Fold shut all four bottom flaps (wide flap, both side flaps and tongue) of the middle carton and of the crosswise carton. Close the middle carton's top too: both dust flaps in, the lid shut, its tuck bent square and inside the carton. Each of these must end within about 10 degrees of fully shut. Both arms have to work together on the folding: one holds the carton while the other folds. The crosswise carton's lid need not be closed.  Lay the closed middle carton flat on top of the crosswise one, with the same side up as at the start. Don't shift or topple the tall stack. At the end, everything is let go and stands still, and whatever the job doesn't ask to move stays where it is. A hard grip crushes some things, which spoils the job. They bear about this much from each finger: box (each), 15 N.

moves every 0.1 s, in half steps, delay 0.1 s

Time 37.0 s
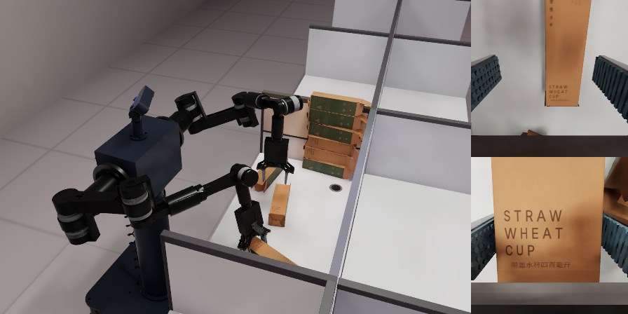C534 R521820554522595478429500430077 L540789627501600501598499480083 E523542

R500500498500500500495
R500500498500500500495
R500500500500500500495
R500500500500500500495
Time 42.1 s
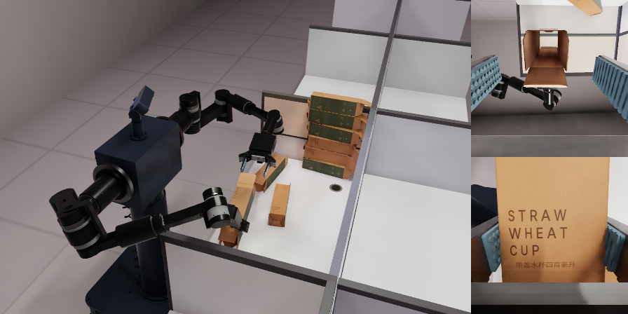C534 R497780547516585549595499470061 L515761603471523407595499470083 E523542

hold
hold
hold
L498500494
L496502486
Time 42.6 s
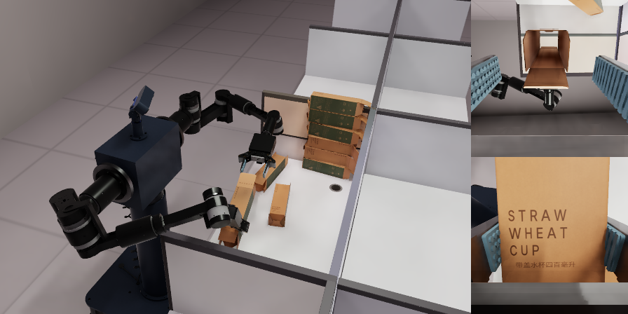C534 R497780547516585549595499470061 L515761602471523407595499470083 E523542

L490508472
L485510462
L483512458
L483512458
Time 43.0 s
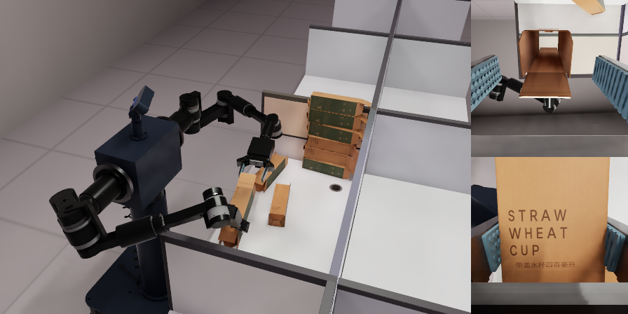C534 R497780547516585550595499470061 L513763596471523407595499470083 E523542

L481512458
L483512458
L488508468
L490506478
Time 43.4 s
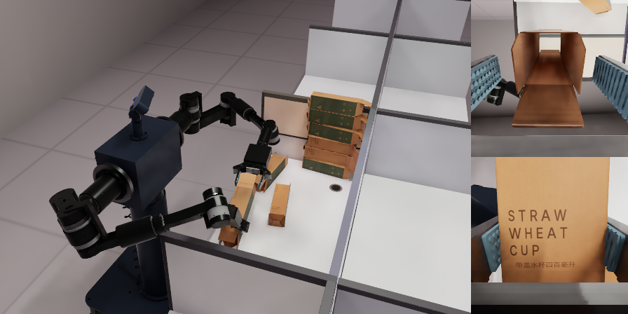C534 R497780547516585550595499470061 L509765588471523407595499470083 E523542

L496502490
hold
L500500500498502500460
L500500500498502502460
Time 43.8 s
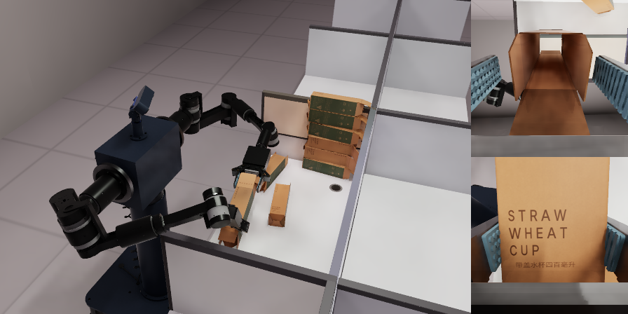C534 R497780547516585550595499470061 L508766586471523407595499470079 E523542

L500500500500500502460
L500500500500500500466
L500500500500500500485
hold
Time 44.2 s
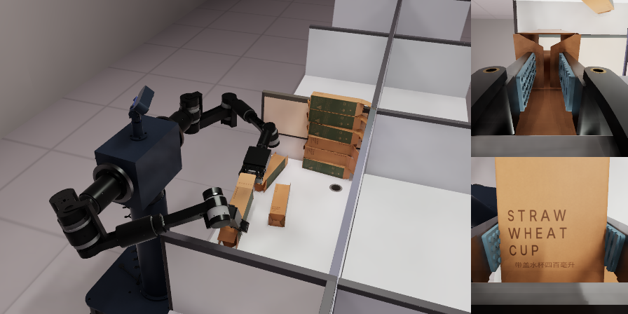C534 R497780547516585549596499470061 L509766585471522407595500470021 E523542

hold
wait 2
L500500498
L498502494
L496502490
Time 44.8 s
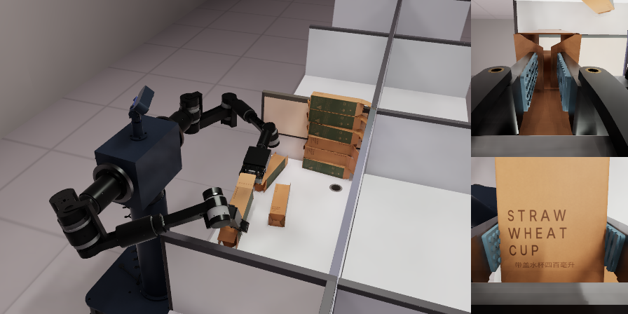C534 R497780547516585549595500470061 L508766585470522407595499470019 E523542

L496502488
L496504490
L496502492
L498502496
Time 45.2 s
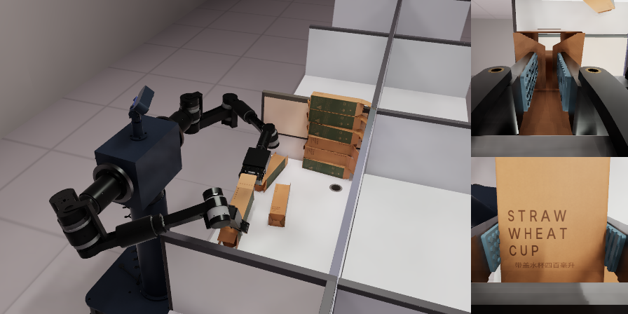C534 R497780546516586549595500470061 L508766583471522407595499470019 E523542

hold
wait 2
L504496514
L508492528
L517488552
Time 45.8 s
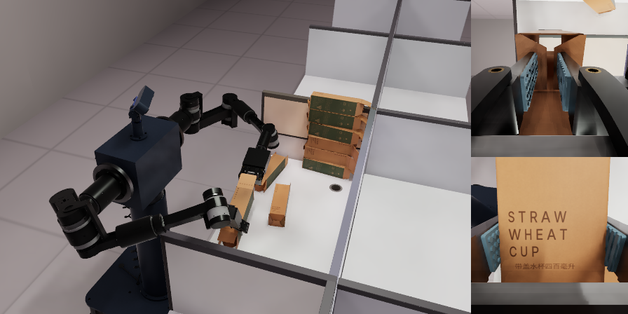C534 R497780547516585549595499470061 L508767585470522407595500470019 E523542

L523484568
L525480570
L525478566
L515468536
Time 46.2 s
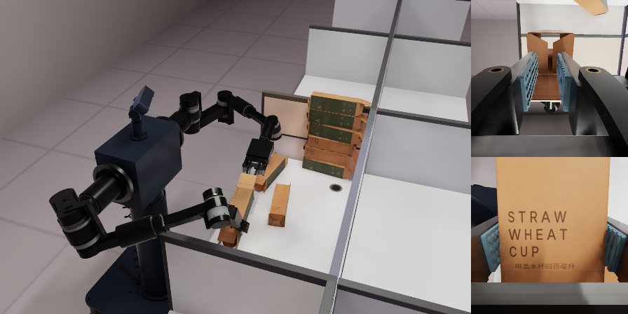C534 R497780547516585550595499470061 L512763598470523407595500469019 E523542

L504460510
L498460494
L496464486
L494484480
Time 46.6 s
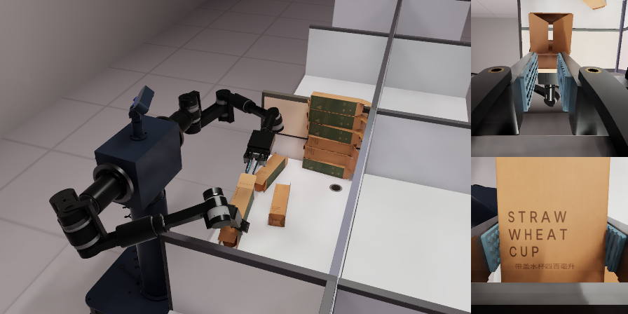C534 R497780547516585550595500470061 L513755600470522407595500470019 E523542

L492500478
L494504482
L494504486
L496504488
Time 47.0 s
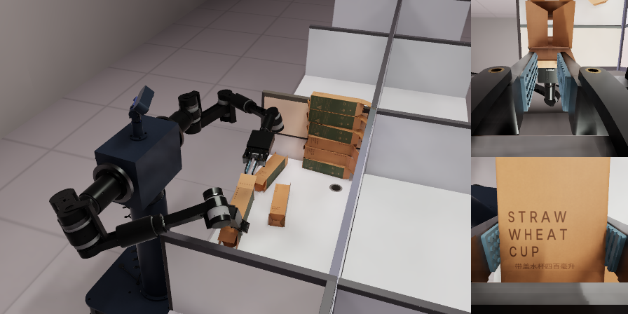C534 R497780547516585549595500470061 L512754597471522407595499470019 E523542

L498502492
hold
hold
hold
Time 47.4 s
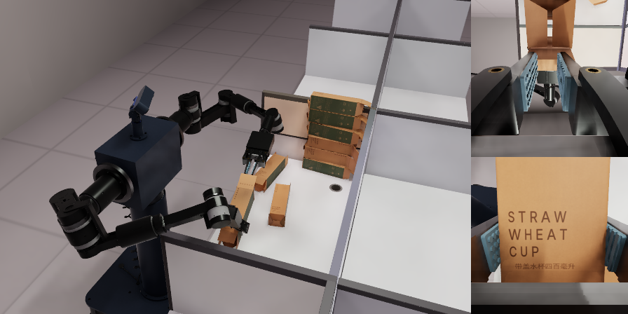C534 R497780547516586549595500470061 L512754596471522407595499470019 E523542

hold
L502498506
L504494512
L504482512
L504470510
L498464496
L496462484
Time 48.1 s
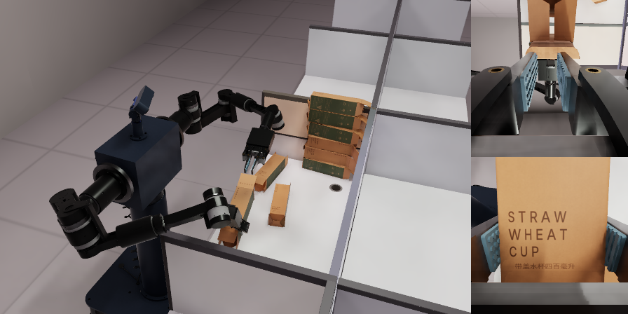C534 R497779547516585550595500470061 L512750597470522407595500470019 E523542

L488486468
L485510456
L490526470
L494532488
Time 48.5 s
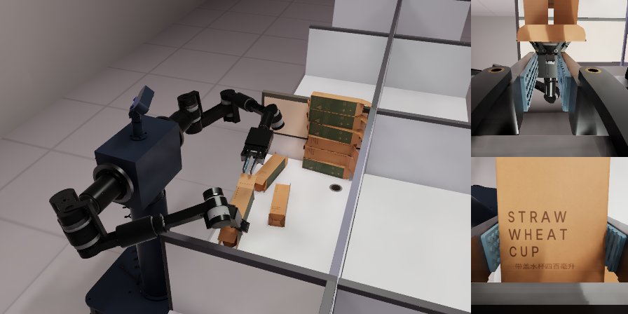C534 R497780547516585550595500470061 L510748591470522407595499469019 E523542

L500538500
L502542506
L500542500
L498542490
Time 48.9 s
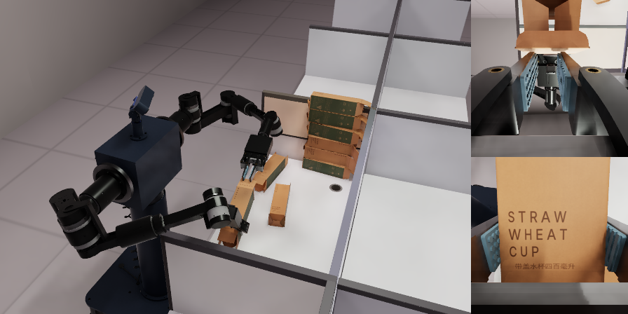C534 R497780547516585549595500470061 L510756590470523407595499469019 E523542

L496538482
L494532478
L492522478
L492514480
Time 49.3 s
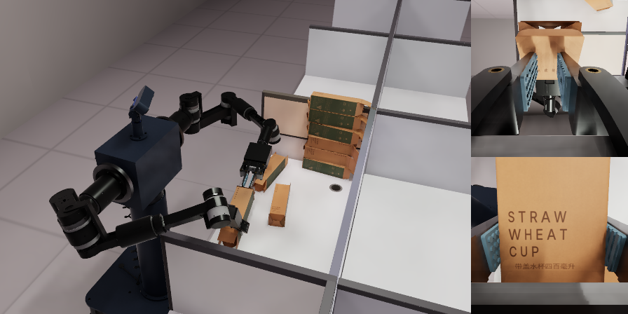C534 R497780547516585549595500470061 L509763587471522407595499470019 E523542

L494508484
L494506484
L496504488
L498502492
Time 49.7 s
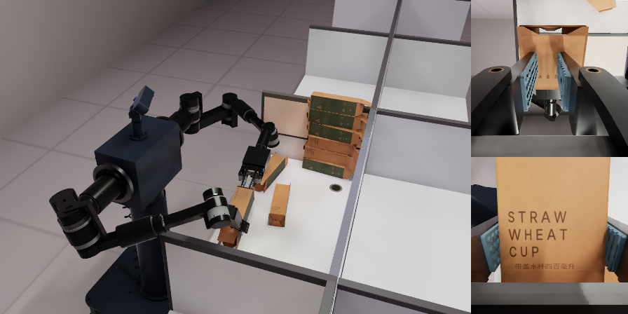C534 R497780546516586549595500469061 L508765584470522407595499470019 E523542

L500500496
hold
L502498508
L506496516
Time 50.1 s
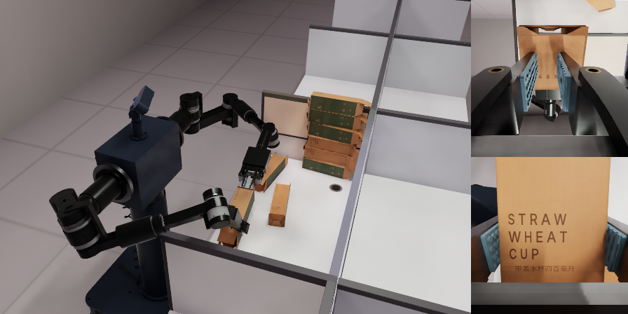C534 R497780546516586549595500469062 L508765583470522407595499470019 E523542

L510494528500500500508
L512492536500500500508
L510490532500500500530
L508488526500500500526
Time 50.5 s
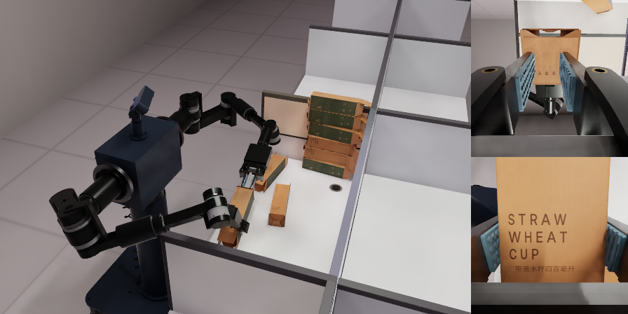C534 R497780547516585550595500470062 L510764589470523407595500469028 E523542

L508490524500500500540
L508490522500500500528
L506492518500500500530
L506494514500498500517
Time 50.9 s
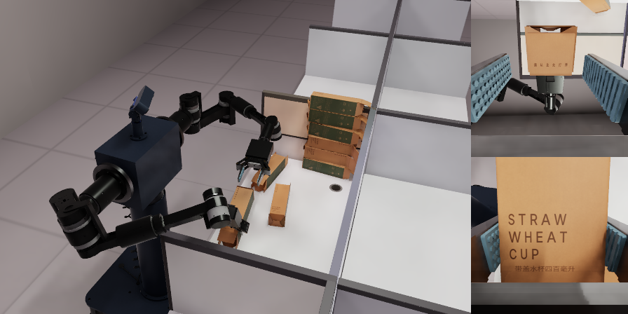C534 R497780547516585550595500470062 L511762594470523407595500469071 E523542

L504496506500498500510
hold
hold
hold
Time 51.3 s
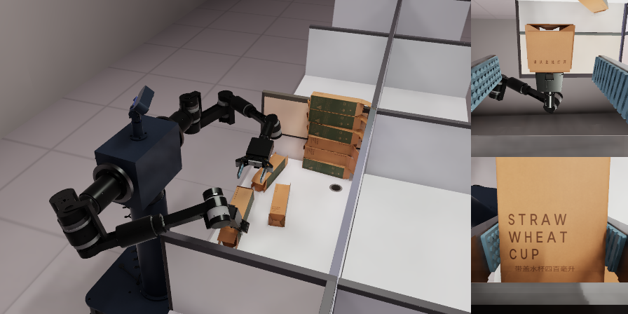C534 R497780547516585550595500470062 L512762595471523407595500470083 E523542

R500500504 L500496500506500498500
R500498506498500500500 L500492498514502496500
R502496510494500500500 L500484498524502490500
R502496516494500502500 L500478500530502488500
R502494524492500502500 L502478506530502486500
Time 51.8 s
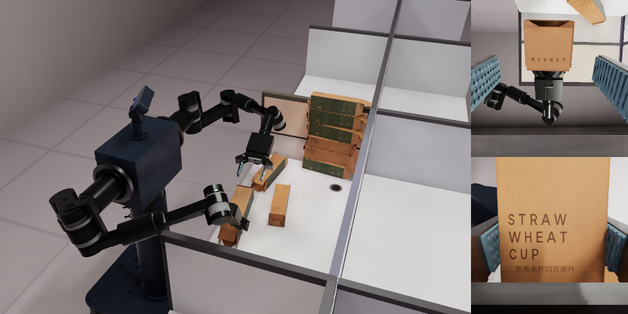C534 R497779549516586548595499470062 L512759595471536411595501470083 E523542

R504494528490502502500 L502478512530502486500
R506492532490502502500 L502478516528502488500
R506492532488502502500 L504480516528502488500
R504492530488500502500 L504486514528502488500
